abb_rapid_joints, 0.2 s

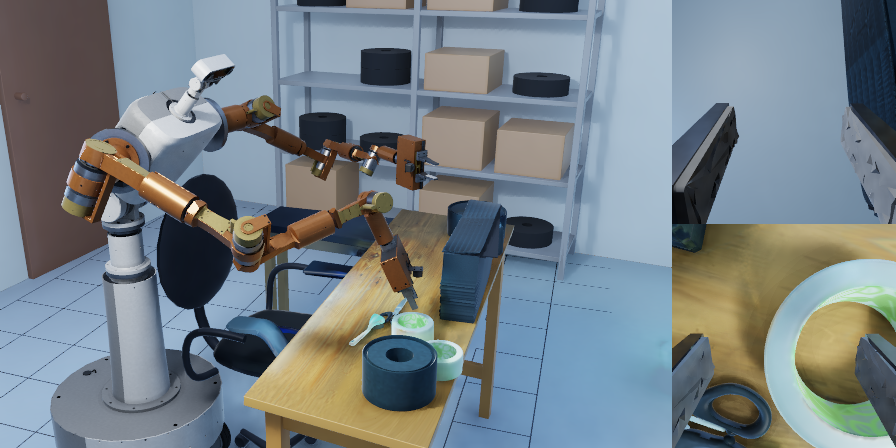R joints 17 72 40 -63 40 83 34, 703 -91 84, 41 10 -91, 25 -97 0, 49. L joints 23 34 -59 -103 -3 11 32, 643 361 291, 81 -59 -2, -2 1 -100, 36. Camera 1075 -1678 875, -32 88 -34, 94 34 0
T_ROB_R: MoveAbsJ [16.6,72.4,40.5,-62.6,39.7,82.8,33.7], vmax, fine, tool0;
T_ROB_R: g_MoveTo 49.3;
T_ROB_L: MoveAbsJ [23.3,33.8,-59.5,-103.5,-3.3,11.5,32.2], vmax, fine, tool0;
T_ROB_L: g_MoveTo 36.4;

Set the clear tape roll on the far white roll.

T_ROB_R: g_MoveTo 48.8;
T_ROB_L: g_MoveTo 36.2;
